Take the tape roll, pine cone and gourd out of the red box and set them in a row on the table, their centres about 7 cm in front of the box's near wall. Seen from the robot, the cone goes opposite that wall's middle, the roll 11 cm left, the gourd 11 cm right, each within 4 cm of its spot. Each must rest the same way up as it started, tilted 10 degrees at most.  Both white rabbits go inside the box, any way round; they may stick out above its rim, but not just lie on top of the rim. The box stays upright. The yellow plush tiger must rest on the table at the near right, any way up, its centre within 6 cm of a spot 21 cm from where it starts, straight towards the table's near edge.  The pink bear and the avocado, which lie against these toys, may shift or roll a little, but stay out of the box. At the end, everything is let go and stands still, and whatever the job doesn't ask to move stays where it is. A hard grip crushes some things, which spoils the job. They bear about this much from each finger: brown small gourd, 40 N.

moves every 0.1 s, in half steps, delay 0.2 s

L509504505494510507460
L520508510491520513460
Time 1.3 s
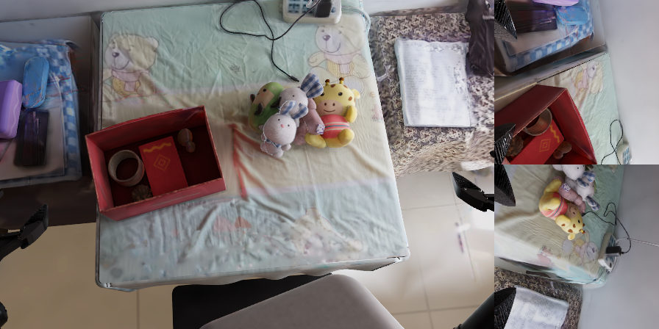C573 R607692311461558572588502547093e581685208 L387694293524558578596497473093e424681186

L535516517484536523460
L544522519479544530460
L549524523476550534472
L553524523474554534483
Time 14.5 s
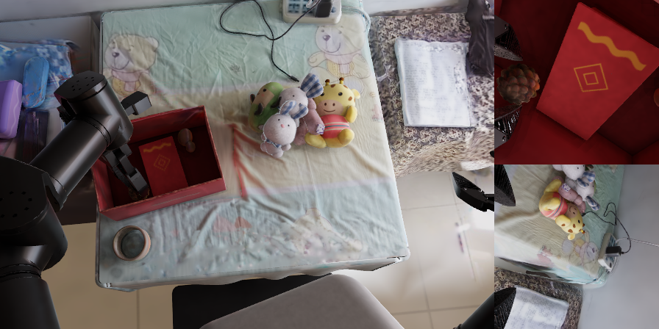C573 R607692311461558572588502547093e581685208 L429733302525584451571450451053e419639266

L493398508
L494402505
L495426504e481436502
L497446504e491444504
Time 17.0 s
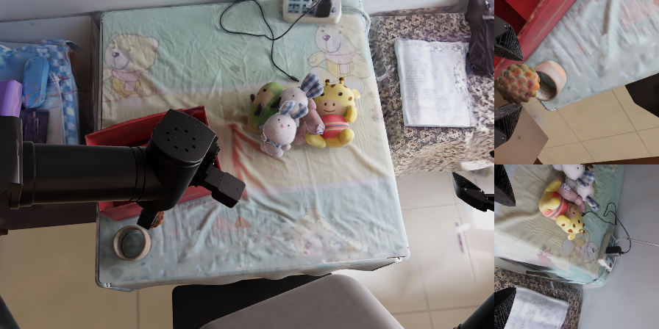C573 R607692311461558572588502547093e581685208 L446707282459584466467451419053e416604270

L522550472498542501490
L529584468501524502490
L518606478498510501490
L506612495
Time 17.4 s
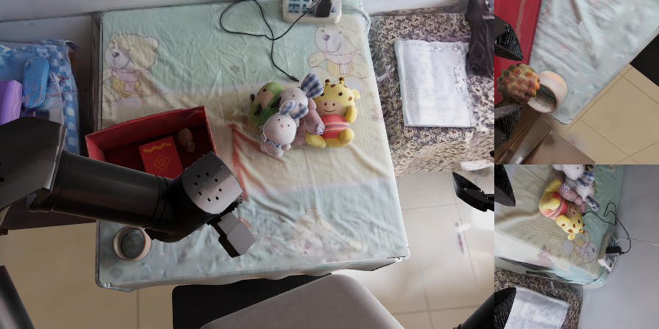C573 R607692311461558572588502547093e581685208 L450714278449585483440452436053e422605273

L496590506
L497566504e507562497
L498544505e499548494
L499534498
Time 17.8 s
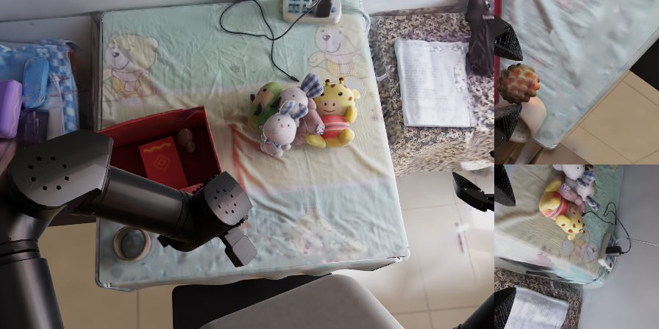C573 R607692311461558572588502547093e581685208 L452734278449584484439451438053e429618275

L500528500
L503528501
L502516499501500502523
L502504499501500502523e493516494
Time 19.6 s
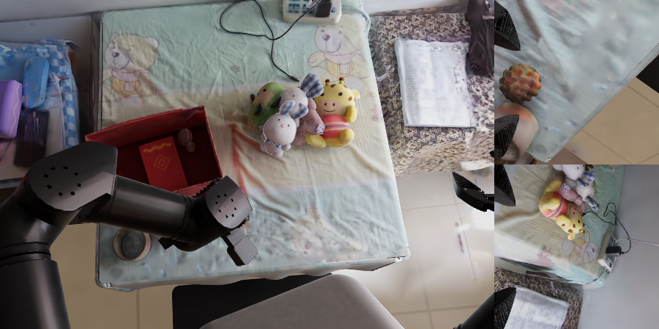C573 R607692311461558572588502547093e581685208 L453740278448584484439450438076e428626274

L528396518501510488500e462436494
L515382517501518479500e428418479
L502390550502522472471
L499404582503524470471
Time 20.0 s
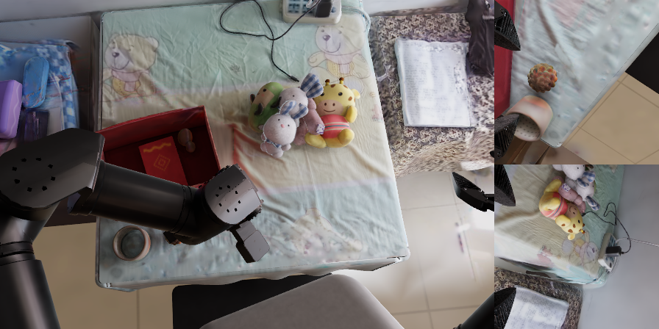C573 R607692311461558572588502547093e581685208 L459722280452586486434453442076e425616274

L495442615503522470477
L495474633503522470490
L491492639502520472500
L489496640503518474500e505530506
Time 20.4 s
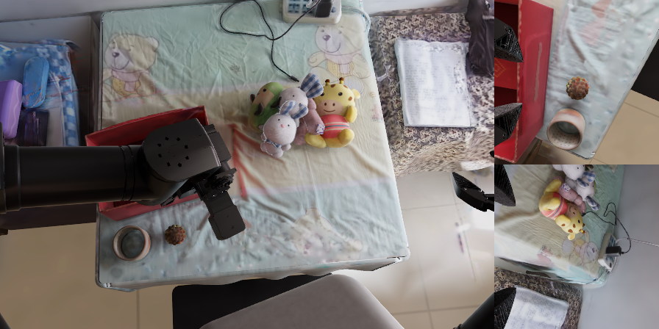C573 R607692311461558572588502547093e581685208 L459707297470595493415470457049e411605267

L491508635503524470500e520546515
L498518625502528463500
L493548601501514479500
L489574579
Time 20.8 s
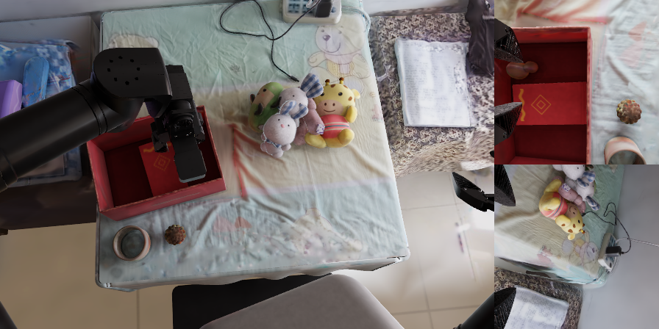C573 R607692311461558572588502547093e581685208 L459707324491600499404491474048e413610269

L499576536
L498562514
L501532502
L503510496
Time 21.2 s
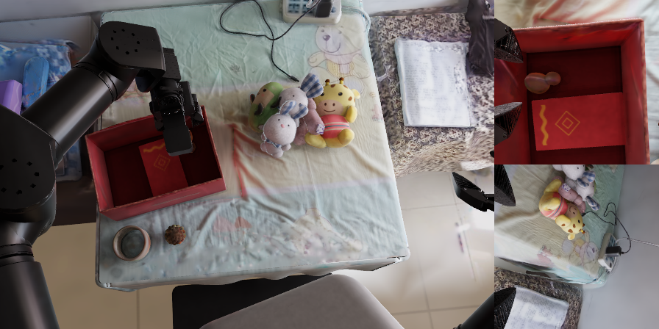C573 R607692311461558572588502547093e581685208 L457720338497600500403497477048e426620274

hold
Le499510498
Le499510498
L506502499
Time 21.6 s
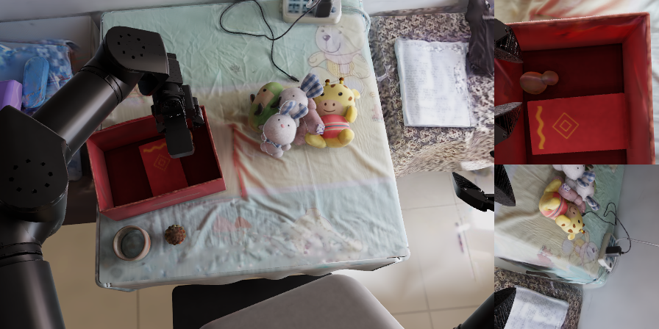C573 R607692311461558572588502547093e581685208 L457722338496600499403496477048e428622274

hold
hold
hold
hold
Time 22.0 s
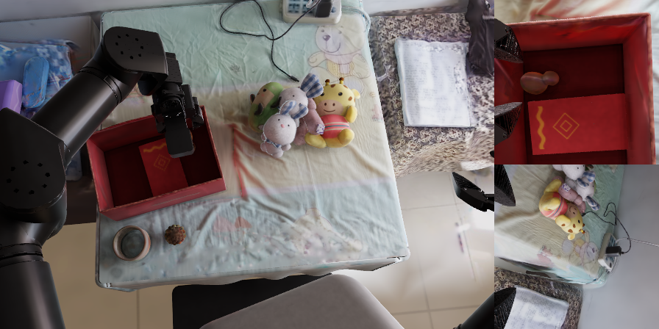C573 R607692311461558572588502547093e581685208 L457722338497600499403497477048e428623274

hold
hold
hold
L497518504501502497500
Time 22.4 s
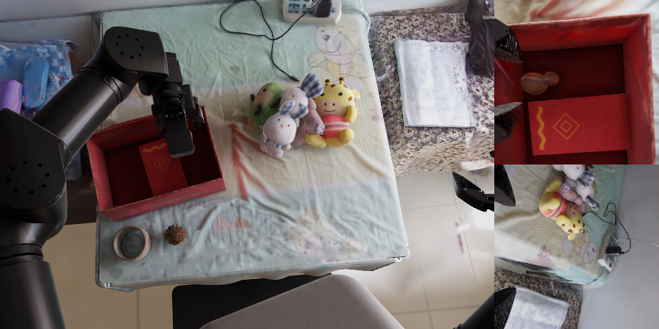C573 R607692311461558572588502547093e581685208 L457722338497600499403496477048e428624274

L497536508502502495500
L496550506
L497558504499500498500
L498552501
L497542499
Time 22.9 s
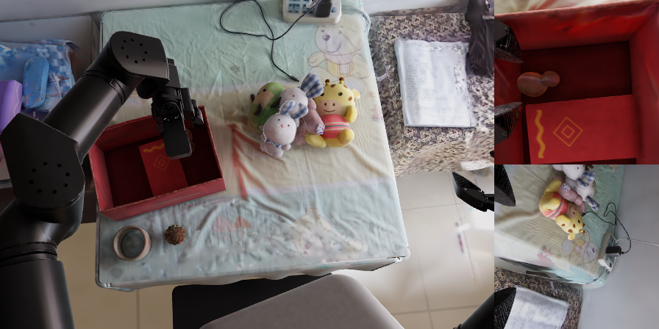C573 R607692311461558572588502547093e581685208 L457730339500600500402500479048e433628275

L498532501
L500528500
L498516501
L497506499
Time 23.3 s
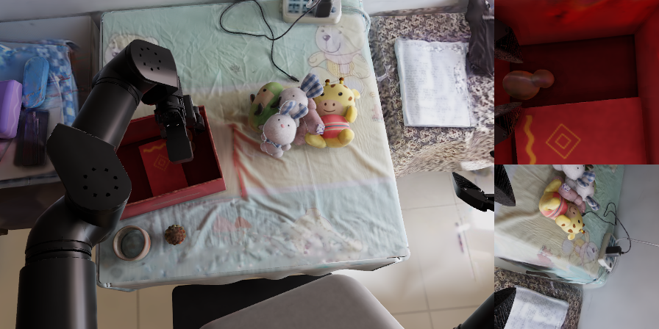C573 R607692311461558572588502547093e581685208 L457738339500600500402500478048e443634275

hold
hold
hold
hold
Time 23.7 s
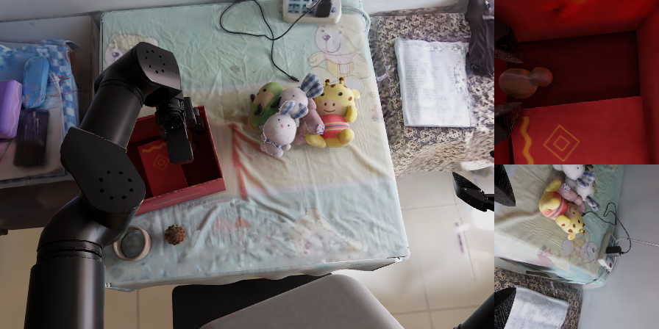C573 R607692311461558572588502547093e581685208 L456739339499600500402499478048e446636274

hold
hold
hold
hold
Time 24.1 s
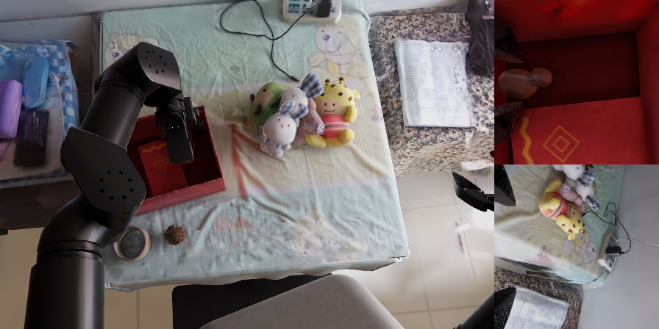C573 R607692311461558572588502547093e581685208 L457739339499600500402499478048e446636274

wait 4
L500500500500500500494
L500500500500500500494
L500500500500500500488
L500500500500500500488
L500500500500500500488
L500500500500500500488
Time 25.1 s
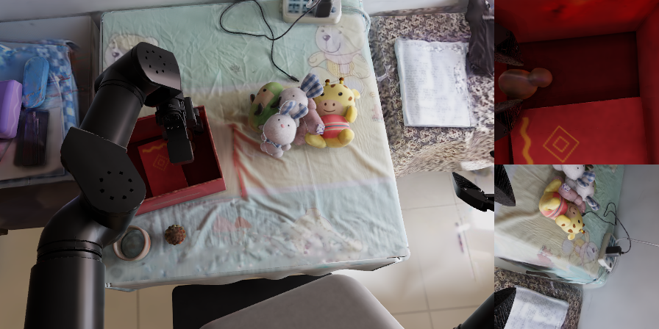C573 R607692311461558572588502547093e581685208 L457739339499600500402500478040e446636274

L500500500500500500494
L500500500500500500494
L500480500500500500494
L500460500500500500504
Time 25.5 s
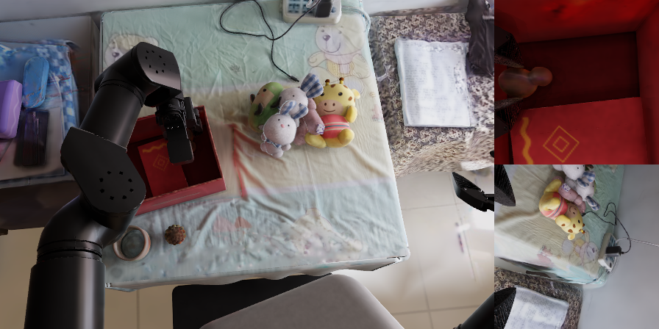C573 R607692311461558572588502547093e581685208 L457739339499600500402500478037e446635274

L500434504
L500420504e377436497
L504398498e396438492
L506388504
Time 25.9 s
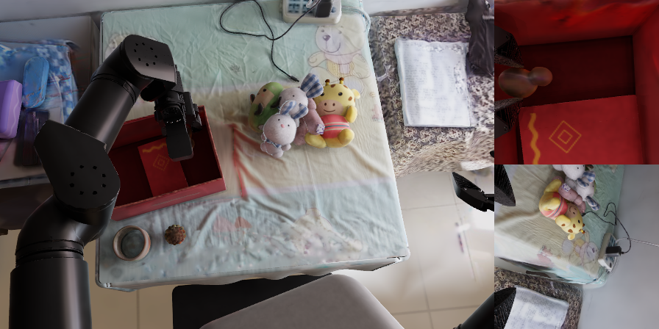C573 R607692311461558572588502547093e581685208 L456732339498600499402498478037e438630275

L505398506
L501406506
L501428506
L498446505
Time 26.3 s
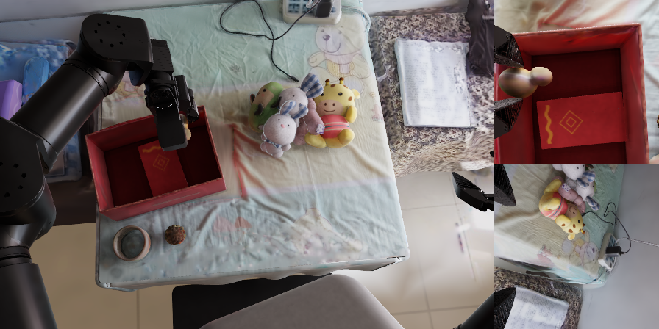C573 R607692311461558572588502547093e581685208 L457712338499600499402499478037e424620273

L497472504
L497488504
hold
hold
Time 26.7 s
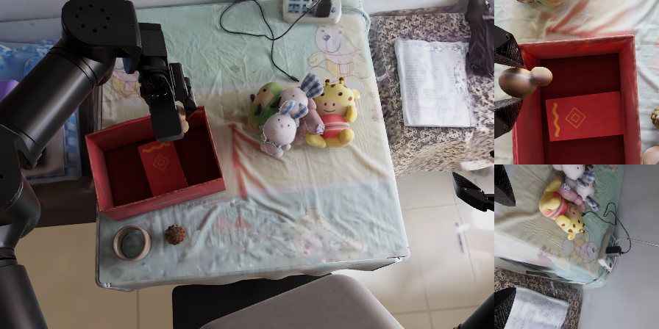C573 R607692311461558572588502547093e581685208 L457703339500600500402500478037e422615273

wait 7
L510500480
L519500460
L534500426
L542500407
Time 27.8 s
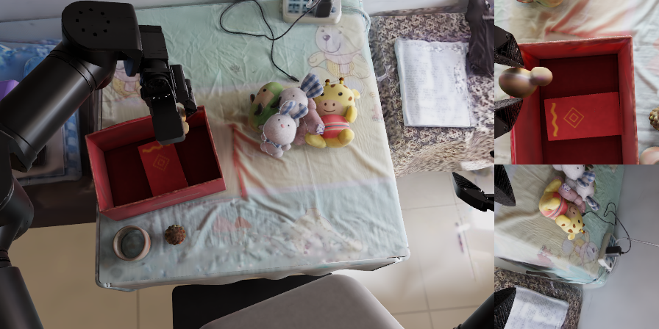C573 R607692311461558572588502547093e581685208 L458703337499600501403499478037e418615271

L550500390
L553500384e446520461
L554500381e455528466
L558504379
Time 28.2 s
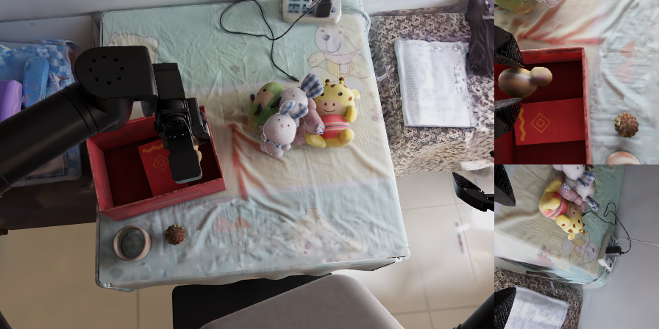C573 R607692311461558572588502547093e581685208 L466703319499600501403499477037e407614265

L551522385
L550542390
L535580415
L525608441e513574496
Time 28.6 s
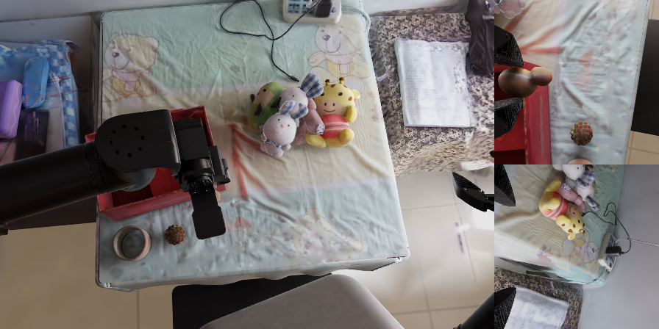C573 R607692311461558572588502547093e581685208 L476705297499600502403500477037e401619260

L509616472e518576496
L504610489
L497582504
L496562502
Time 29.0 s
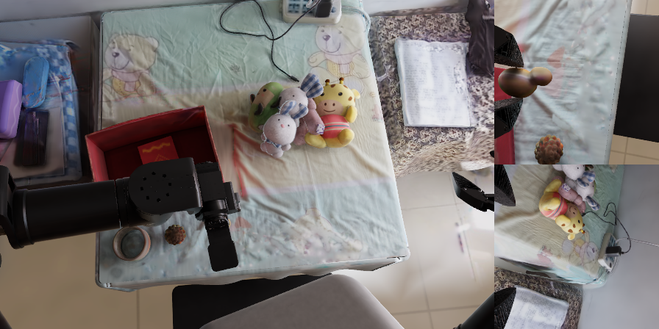C573 R607692311461558572588502547093e581685208 L480724288500600501402500478037e403630259

L498544501
L499536498
L501530497
L501530497
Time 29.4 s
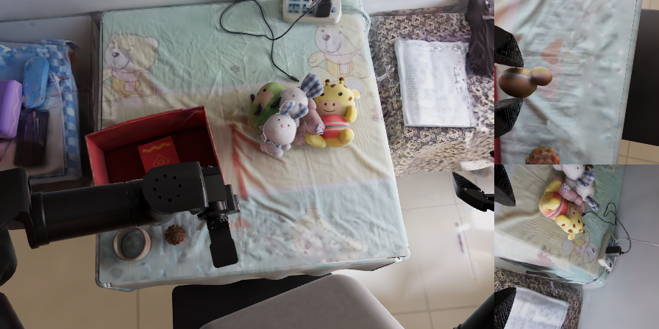C573 R607692311461558572588502547093e581685208 L480736289500600501402500478037e406635260

L500520496500500500519
L500508496498502501519
L501504497500502500515
L502502499500500500507e500510496
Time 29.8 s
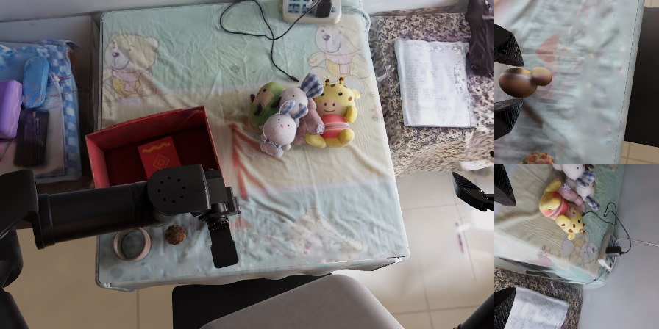C573 R607692311461558572588502547093e581685208 L480740289499600500402500478044e407637260

hold
hold
hold
hold
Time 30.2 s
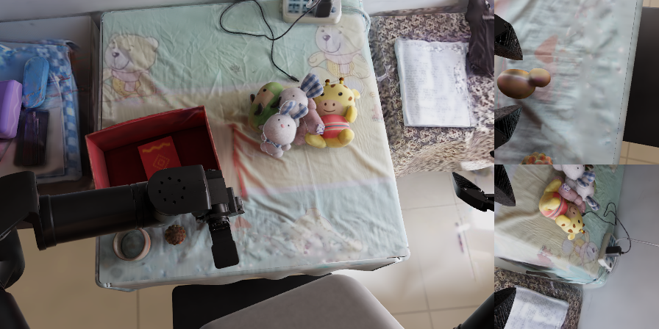C573 R607692311461558572588502547093e580685208 L480740289500600500402500478055e407638260

R477506502502506499500 L498478501
R454512506503512501500 L498454501
R413522508505518502500e450500433 L501426502
R392526511507524501500e478484389 L499410503
R369536500504522500500 L479400503
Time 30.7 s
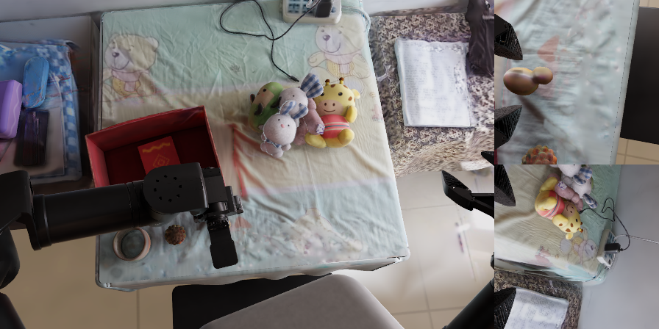C573 R601693313467556576592500539093e575685205 L479734288499600500402499478055e405635259

R365538500504524500500 L458394500
R359540503505526502500 L422414495502496499500e429470439
R353542503505528502500 L398436491502492499500e422478415
R345542505506528504500e486482458 L381460483502488499500
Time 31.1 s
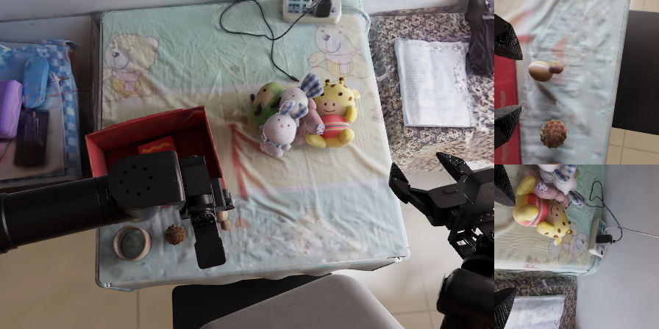C573 R580699316484552584598498520093e571681186 L473715287499600500402499478055e397627254

R340540503507528506500e483494484 L379468482502488499500
R342544502506526504500 L374472482500488500500
R342544504504524505500 L373472485500488500500
R355540512508530503500e478530570 L374474487503488501500
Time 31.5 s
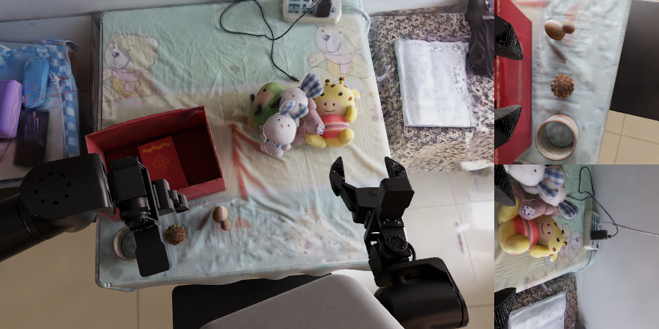C573 R555705319505546589600497496093e567679180 L449707284500600500404500472055e383622235

R362536517512534501500e481538604 L372474488503488501500
R373548527504516500500 L373474485501488502500
R386552539 L371474486501486502500
R430540540e492514586 L381476488502488499500
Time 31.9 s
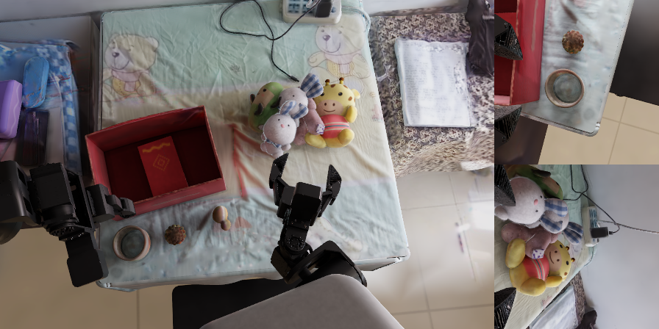C573 R528714321525541588596499473093e562684193 L424702280500600500406500466055e376617217

R455530535e498508570 L388476489502488499500
R481514520 L414480492501490502500
R493504508 L438486496501494502500
Re518502518 L471492499
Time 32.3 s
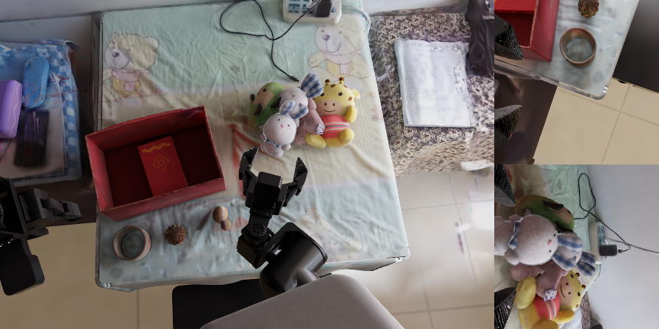C573 R515722327525541588596500473093e559686208 L401698277500600500409500459055e374614205

Re518502518 L489496501
R499496503
hold
hold
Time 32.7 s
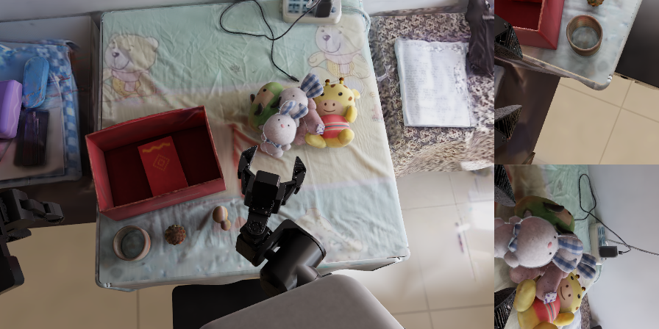C573 R515722328525541588596499473093e561687211 L396697276499600500410499457055e374614203

hold
hold
hold
hold
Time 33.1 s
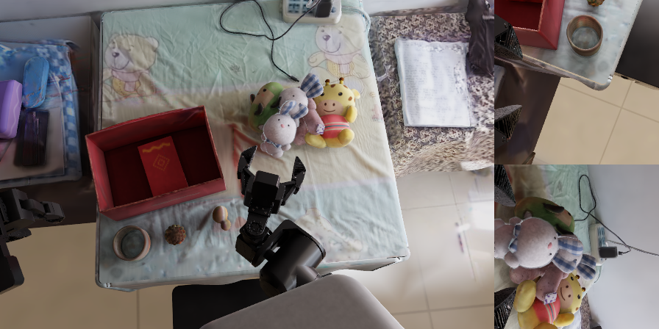C573 R515722328525541588596499473093e561687211 L396697276499600500410499457055e374614203

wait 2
R498506519501506502500
R496514537501512502500
R503520552500514500500
R510522557501512497500e492492581
